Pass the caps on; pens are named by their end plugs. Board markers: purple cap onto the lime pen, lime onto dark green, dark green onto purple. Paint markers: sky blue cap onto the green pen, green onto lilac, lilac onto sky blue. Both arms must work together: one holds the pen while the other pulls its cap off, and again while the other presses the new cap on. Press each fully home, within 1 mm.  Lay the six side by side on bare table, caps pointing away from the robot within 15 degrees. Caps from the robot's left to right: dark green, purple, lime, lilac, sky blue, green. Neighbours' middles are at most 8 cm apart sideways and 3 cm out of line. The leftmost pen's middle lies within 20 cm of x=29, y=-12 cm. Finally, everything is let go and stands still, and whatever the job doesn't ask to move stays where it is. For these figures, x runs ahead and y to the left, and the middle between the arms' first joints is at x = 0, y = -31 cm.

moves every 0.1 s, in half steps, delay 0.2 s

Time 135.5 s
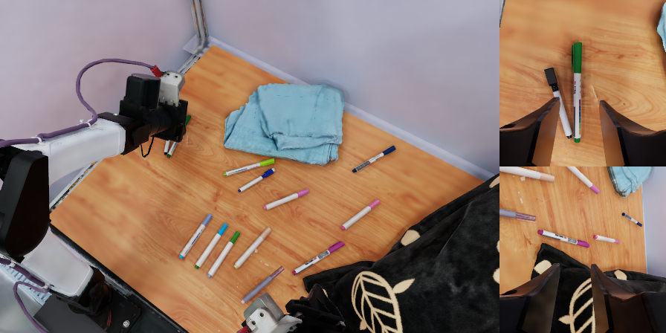C564 R525653262485554583554434553033 L454679367522573565594502467046

L498506497
L498504497
L498504497
L498502497
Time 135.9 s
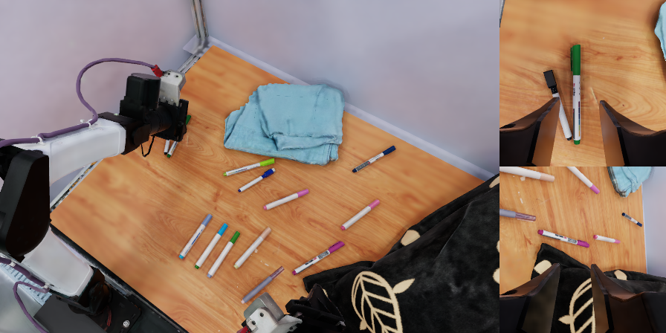C564 R525653262485554583554434553033 L454679367522572565594502466046

L498502497
L498502497
L498502497
hold
L496514500498498501483
L494526502498498501483
L492542503498498501486
L490556504
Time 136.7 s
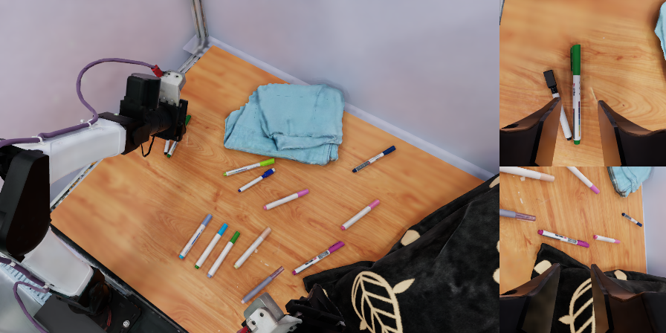C564 R525653262485554583554434553033 L454679367522573565594502466036

L491554501
L493550497
L498536497
L499524498
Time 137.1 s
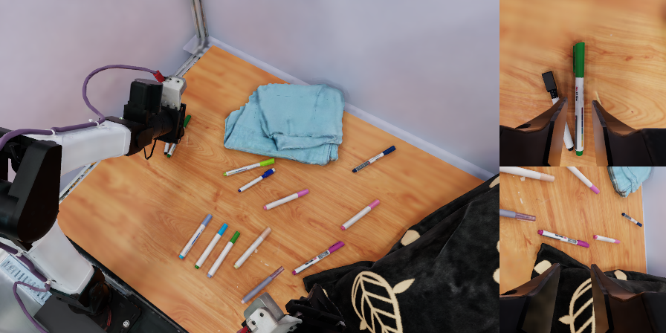C564 R525653262485554583554434553033 L453686368521574564594502467029

L500518496
L498516494
L497514492
L498514489
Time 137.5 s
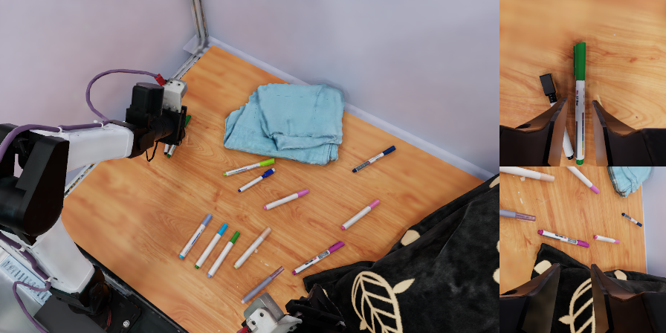C564 R525653262485554583554434553033 L454688369521573565594502467029

L497516488
L497516488
L498514489
L498508494
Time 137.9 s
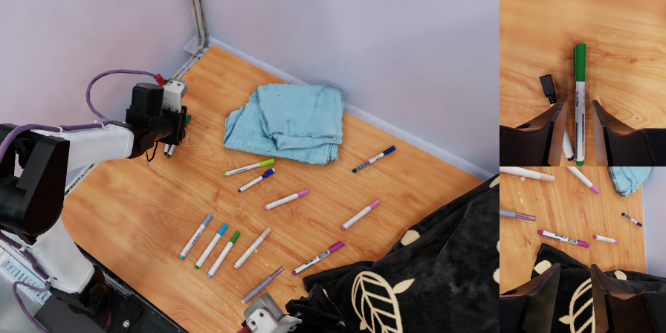C564 R525653262485554583554434553033 L453689369522572566594502467029

hold
hold
hold
L500500500500500500471
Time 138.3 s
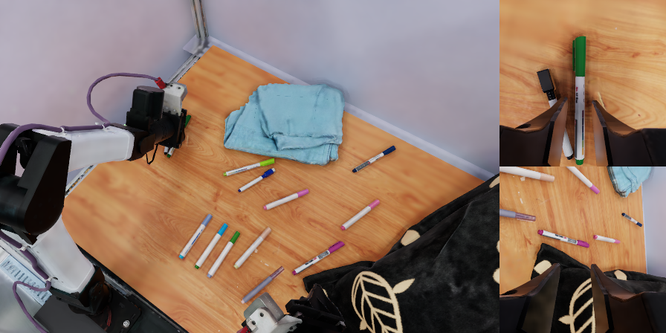C564 R525653262485554583554434553033 L453690368521573565594502467029

L500500500500500500471
L500500500500500500481
L500500500500500500492
L500500500500500500492
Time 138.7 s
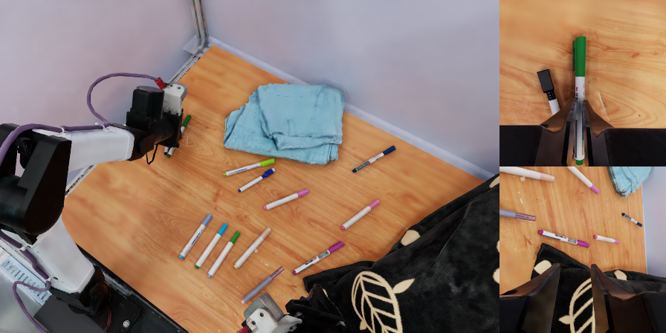C564 R525653262485554583554434553033 L453690368521573565594502467009

L500500500500500500492
R487500506 L500492500
R474500512 L500486500
R442498527 L500476500
R411496539 L500464500
R397484551502504499500 L500454500
R402474555506506501500 L500442500
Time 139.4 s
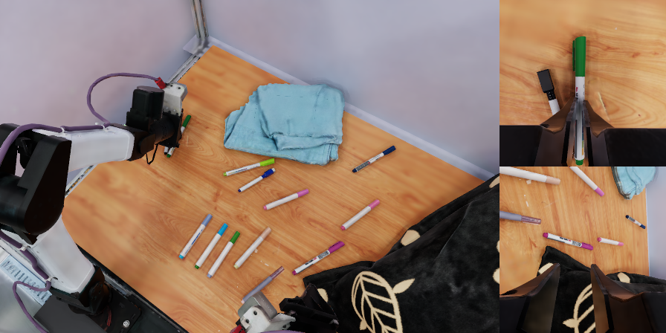C564 R521656263485556581553435555033 L453690368521573565594502467009

R422470549507510503500 L502414503
R439474541507510503500 L505386508
R457480529506510501500 L521380489504518495492
R469484522504508500500 L534390464502534492492
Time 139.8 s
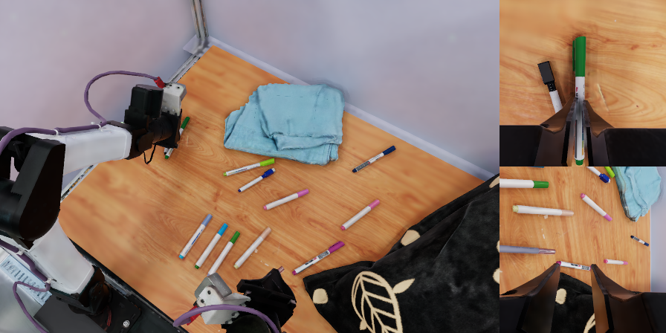C564 R506655269484557581552435556033 L453687366521575562594502467009

R481486515504506500500 L559420418494560490492
R488486510504504500500 L577444383488582489492
R491486508 L592460357485598488492
R489486509 L602468339483608487492
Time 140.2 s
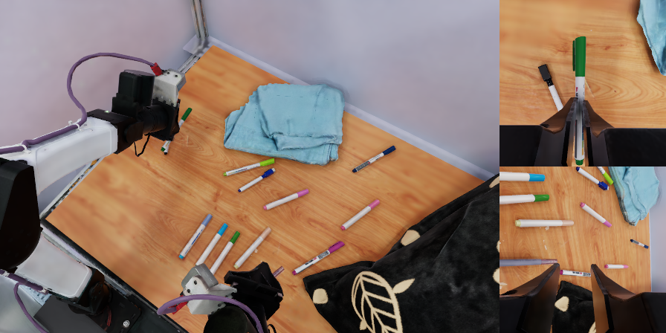C564 R502655272485556581553435555033 L456674362532574560589499454009

R489486509 L606474327481612488492
R489486509 L603474322479614490492
R491488508 L598470322477614491492
R495492503 L596458326479612490492
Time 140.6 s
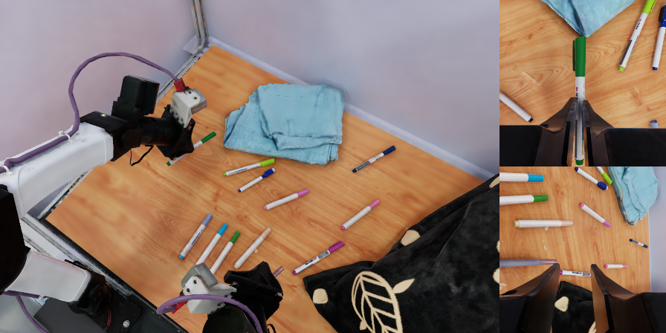C564 R502654272486556582553435554033 L469671342557575533558492419009

L595450331480612491492
L589458330477610493492
L581470326472610501492
L571470325469608503492
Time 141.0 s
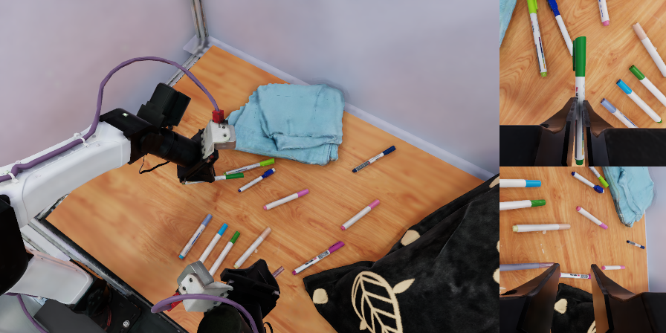C564 R501653273486555583554434553033 L484667319566575495509485402009

L561466334470600505492
L550464343472592504492
L533464365473576505492
L521464383475562506492
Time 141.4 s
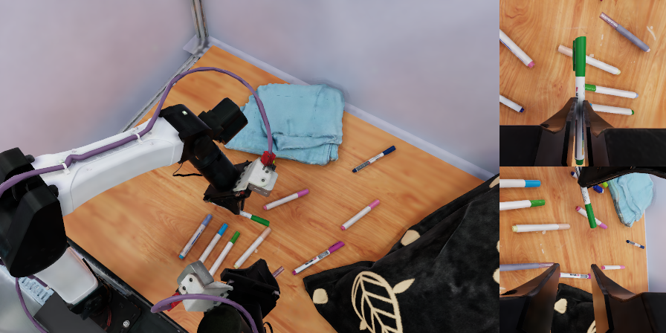C564 R501653273486555583554434552033 L498665298551574457459477412009

L507466410478544507492
L498468430481532507492
L491470449483518506492
L490472461484510505492
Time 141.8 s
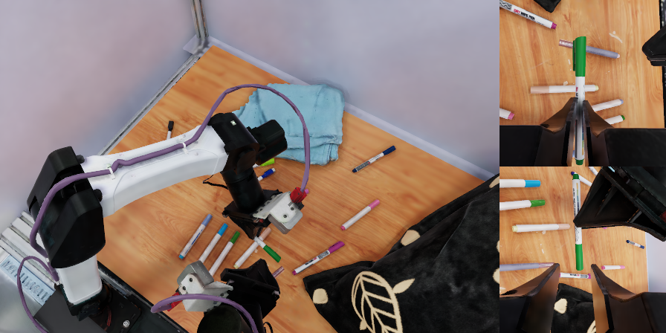C564 R501653273486555583554434552033 L503664285534572440434473430009

L489474467484506505492
L491474468484504505492
L492474469486504504492
L495478473486502504492
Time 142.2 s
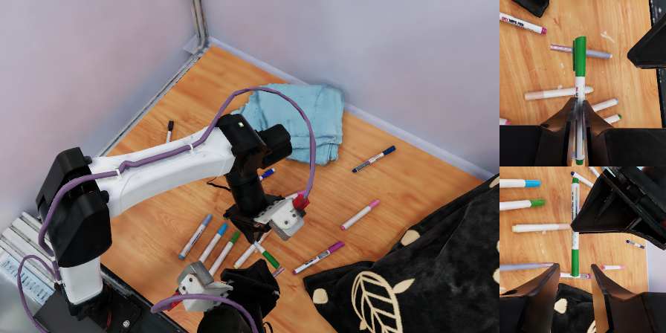C564 R501653273486555583554434552033 L503663283530572437431471433009

L492484479490502504492
L491492486493500504492
L494498494
hold
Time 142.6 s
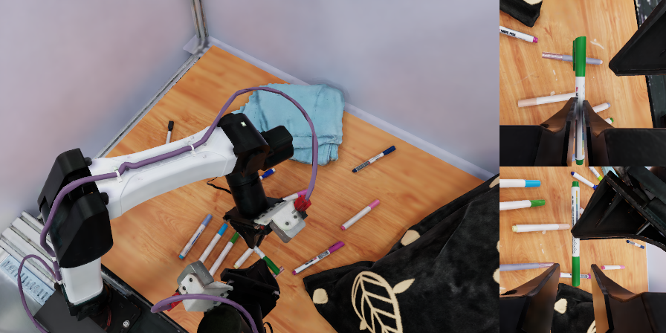C564 R501653273487555583554434552033 L503660280529569433430467436009

hold
hold
hold
R512510497
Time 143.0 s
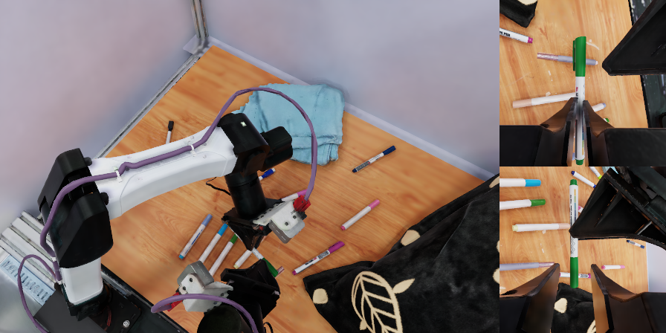C564 R501653273487555583554434553033 L502660279528568432431466436009

R525522491500502500500
R537538495
R548550501
R546540509
R535522518507500503500
R519508514507498503500
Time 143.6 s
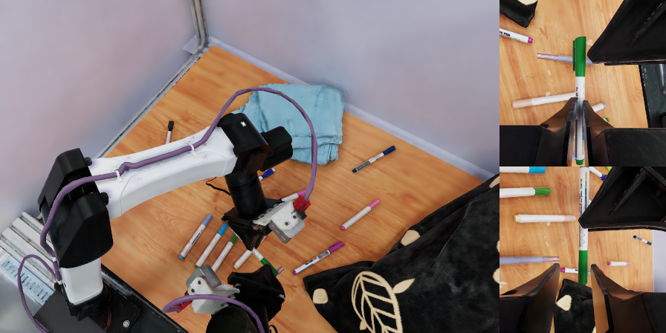C564 R505659272488557581554435554033 L502660279528568432431466436009

R511506510506498501500
R507508503
R509510499
R511512498
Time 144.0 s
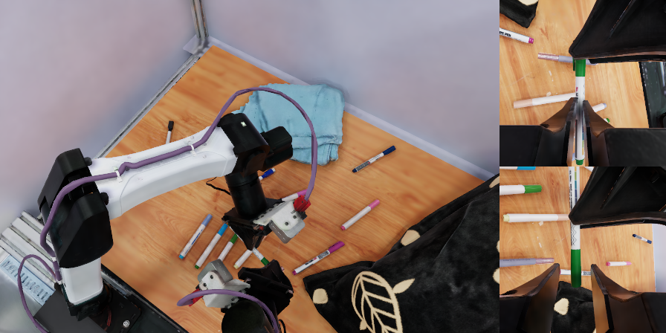C564 R507660274487555582555435552033 L502660279529568433431466436009

R511514498
R511512498
R507506500
R504500502
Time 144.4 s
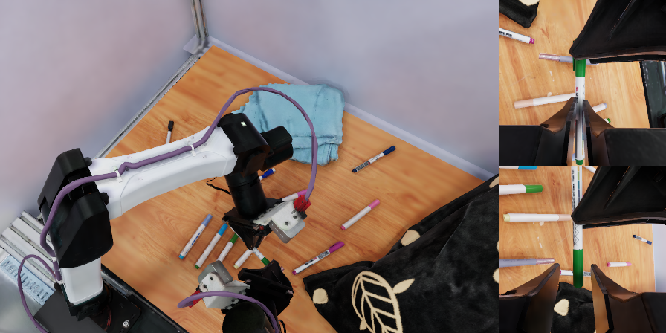C564 R507661273487555582555435552033 L503660279529568433431466436009

hold
hold
hold
hold
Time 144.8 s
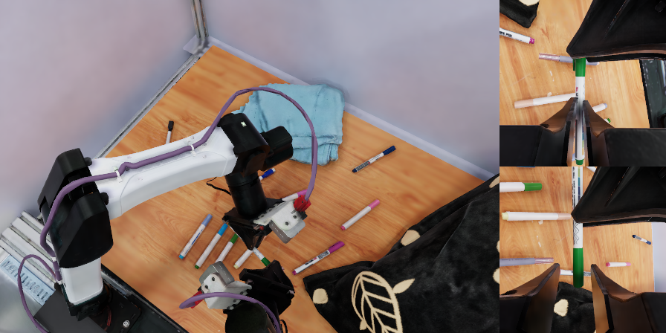C564 R508661274487555583554434552033 L503660279529568433431466436009

R502502499500500500468
R502500499500500500468
R502500499500500500479
R501502497498500501491
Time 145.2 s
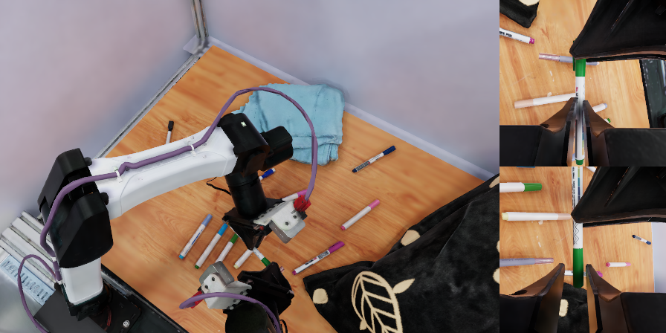C564 R508661274487555583554434552016 L502660279529568433431466436009

R501502497498500501491
R501502497498500501491
R503502493 L497500502
R505502490 L494500506
R513502483 L489500512
R517502478 L485500517
R526502470 L477500527
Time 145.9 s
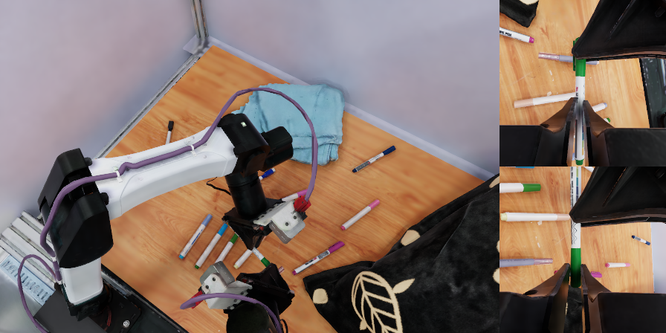C564 R508661274486554583554434552010 L502660279528568433431466436009

R536504463 L470502535
R548508453494504494491 L461504551
R560512445493506493491 L452508566508500502492
R566528444485512495491 L440522592515496502492
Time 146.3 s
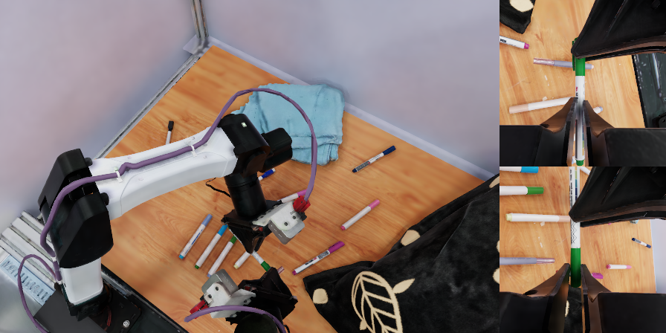C564 R508659271482551584555435552010 L502658277529564429430464439009

R572544442477518498491 L428538619524490501492
R568570447459528514491 L425576654545476493492
R534570464454528539491 L443594638547468477492
R507572474450528560491 L469596612551470468492
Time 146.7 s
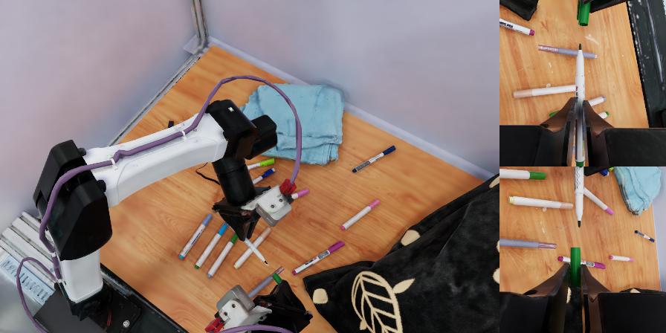C564 R514661265482553583558438553011 L497660287534565432433466434009

R494576475446530572491 L498578613559472458492
R482570478449526573491 L516562601551478461492
R476558480454524569491 L519560583540482470492
R472558485466516555491 L520550558528490480492
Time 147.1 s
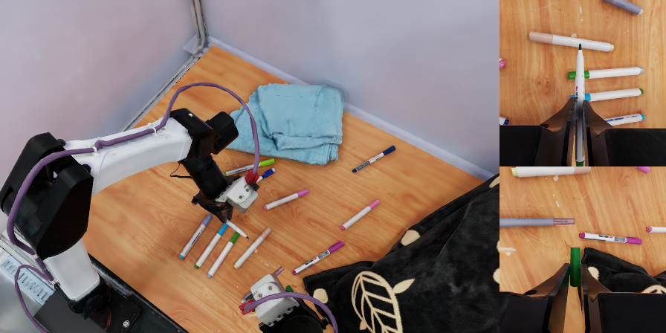C564 R520671261480566572578466553011 L488677300547572449442482421009

R474564488475510542491 L517544541519494485492
R477568493484504527491 L510532531512496490492
R482564497492502517491 L504532521507496496492
R484542508500500512491 L499524517503496498492
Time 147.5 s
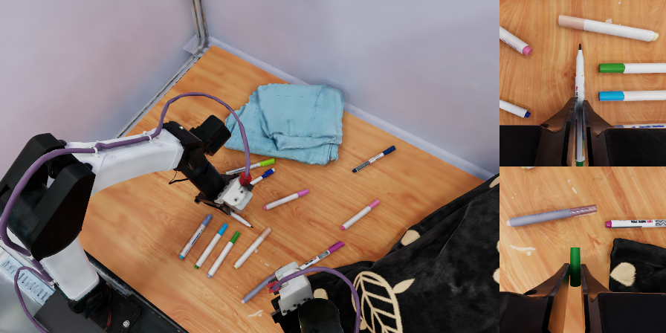C564 R519682258471572563588495547010 L490685306556572460444497417009

R486522516505502508491 L497518514
R490510518507500507491 L496512512
R493512511 L492510510
R496510505 L491508508
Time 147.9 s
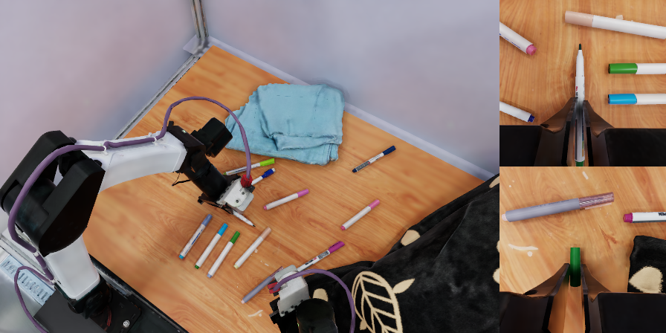C564 R518689258467573561588500547010 L491688307557572461444499417009

R496510500 L491508508
R498510497 L491508508
R498512497 L491506508
R498512497 L492506505
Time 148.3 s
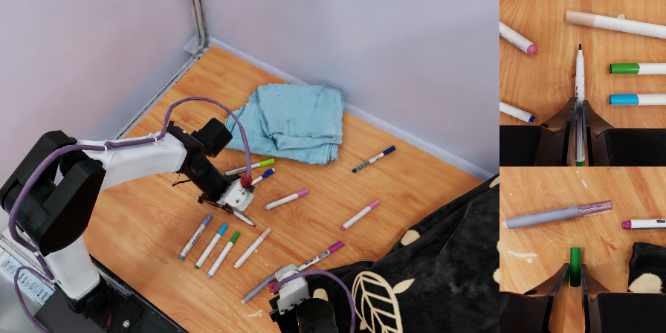C564 R517689259466571562588500547010 L491689307557572461444500417009

R498510497 L495504503
R501510494
R502510492
R502510492
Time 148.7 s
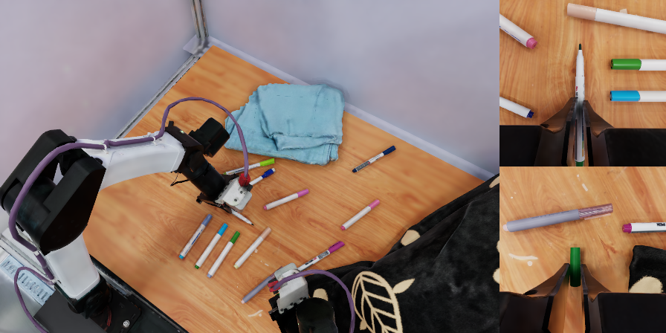C564 R517689260466570563588501547010 L490689308558572462446499416009

R502510492
R502510492
R502510492
R504510491
R504508491494502499515 L500500500500500500516
R504508491494502499515 L500500500500500500516
R502508492496500498514 L500500500500500500514
R500500500500500500500
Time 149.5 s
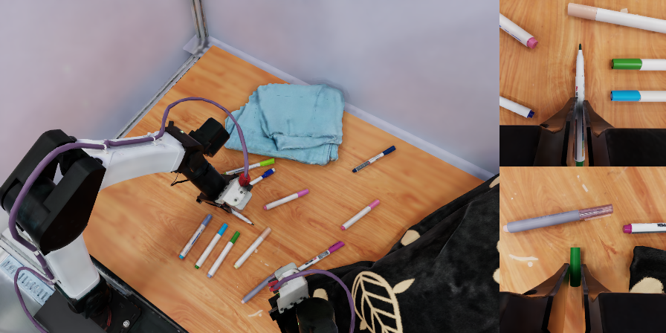C564 R516690259465570562588502547017 L490689308558572462446499416016

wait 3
R506500501 L500502500
R508498502502504496500 L502504499
R508490505505504497500 L503496501503500498500
R507482507508502497500 L505488504505500497500
R505470511512502500500 L506476506507500493500
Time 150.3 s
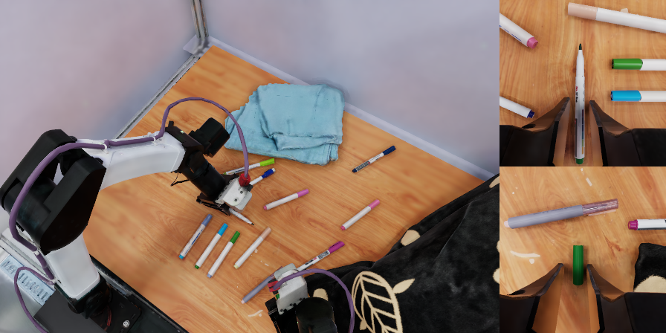C564 R516690258465571561588503548024 L490690308558572462446499416024

R504458514514502500500 L508462509511500491500
R502432515514502500500 L508436509511500491500
R502404518517502501500 L510410508511500491500
R522362512523502492500 L524394497509490492507
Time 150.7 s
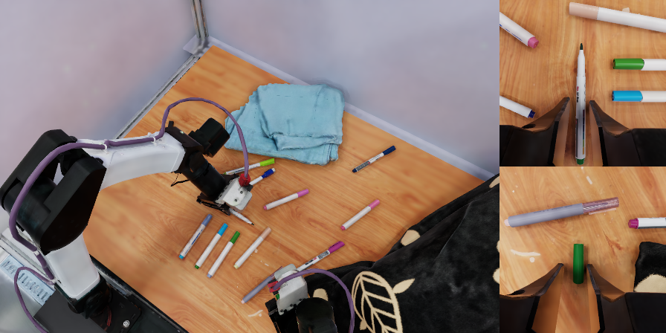C564 R516690258465572560588503548024 L490689308558572463446501416024

R539326513531504482500 L542386488506480494507
R577314494538504467500 L582408462503452498521
R608322469537504450500 L622430439502430499517
R624350452532506442500 L648454428499408498512
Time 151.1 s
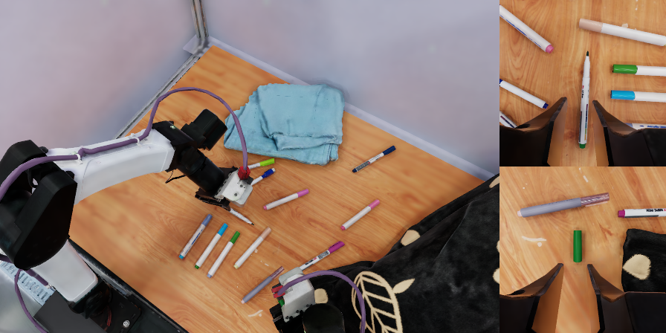C564 R519677255468572562588499547024 L493679308561572469451504413032

R625368447527506438500 L653468434497390495500
R607386456523504443500 L651470459499378491500
R594398465520502449500 L647466471501372487500
R570414479520500461500 L636478480500378486500
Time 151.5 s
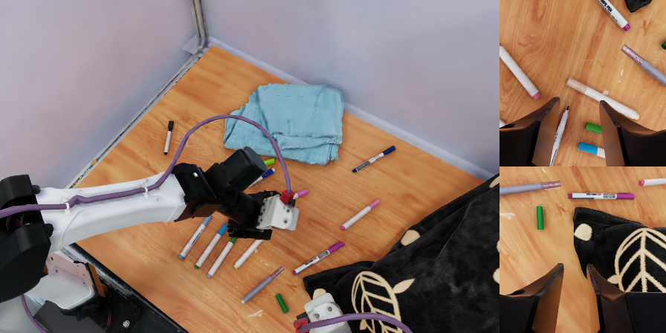C564 R535658248486569571586474543024 L511675292563576489480502402046

R551424491520500471500 L633478487502386485500
R531436504520500480500 L613488495504412481500
R517438513521500489500 L593500498506434480500
R510438520523500492500 L563504503505458482500
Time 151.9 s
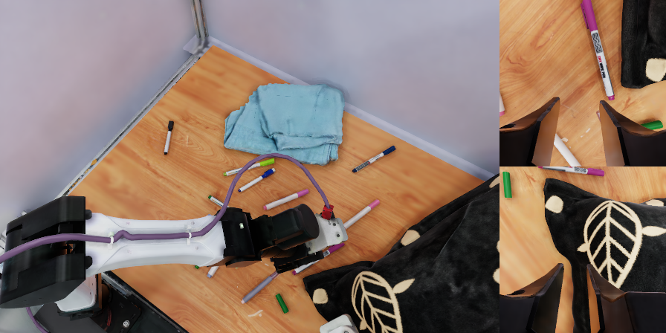C564 R544653241497571571581460543024 L530678284559578519528502404046

R509438522526500496500 L550498504506474484500
R506436525526500496500 L546476506507486481500
R507436526527500497500 L548458505508492479500
R505442523525500498500 L546452502508494479500
